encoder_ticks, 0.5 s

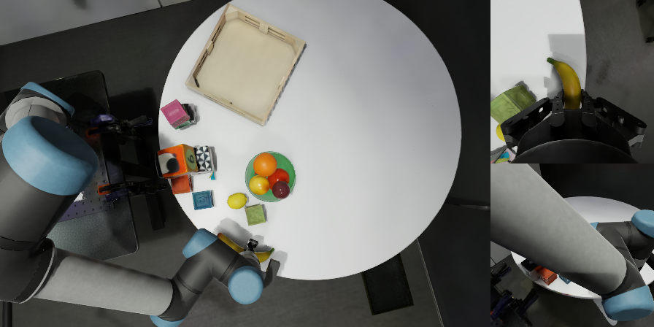R joints -229 -49 96 -137 -90 -15, 521 -402 33, 0 0 -100, -56 -83 0, 32. Camera 562 -201 990, 2 8 -100, 97 -22 0
-562,1490,3145,485,1022,1876,32

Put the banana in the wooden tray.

-563,1461,3140,523,1022,1875,0
